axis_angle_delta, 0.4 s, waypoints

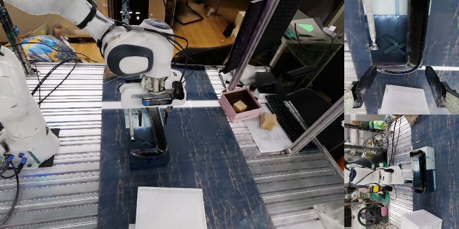R 417 -53 202, 1 -15 -99, 100 4 0, 74. Camera 317 -508 773, 22 63 -74, 97 -17 15

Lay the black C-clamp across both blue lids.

position: -0.6 -0.3 0.7; rotation: -0.91 0.10 0.40 0.7; gripper: 7.5
